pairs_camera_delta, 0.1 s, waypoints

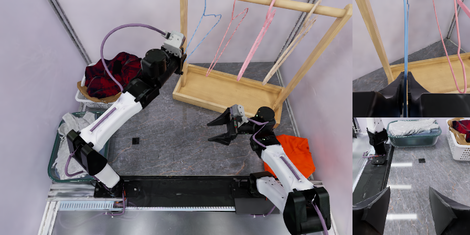R 135 53 799, -100 1 4, 1 -87 49, 59. L 28 -234 766, 52 -73 45, 86 45 -25, 4. Camera 967, -4 -49 -87

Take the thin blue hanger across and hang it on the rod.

R: position x=+1 y=+0 z=+1 rotation rx=+0.1 ry=+0.4 rz=-0.1 grip=+1 | L: position x=+2 y=-2 z=+5 rotation rx=+1.5 ry=+1.4 rz=-0.6 grip=-4
